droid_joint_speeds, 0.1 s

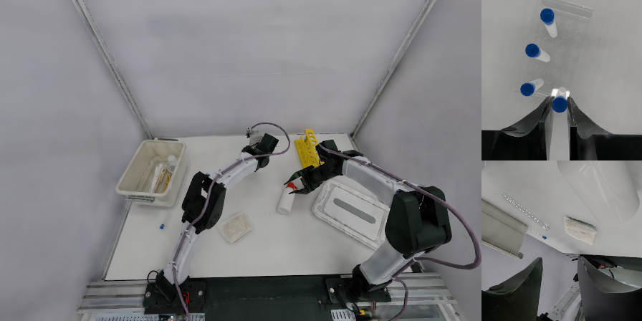R joints 11 99 74 -47 -31 74, 330 -117 132, 14 56 -81, -81 -40 -42, 33. L joints -38 133 115 -34 -34 -35, 496 21 93, 74 14 -65, 17 -98 -1, 11. Camera -76 73 802, 63 0 -77, -2 -100 -2

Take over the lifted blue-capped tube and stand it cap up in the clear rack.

[0.00, 0.00, 0.00, 0.00, 0.00, 0.00, 0.62, 0.00, 0.02, -0.04, 0.06, 0.00, 0.00, 1.00]
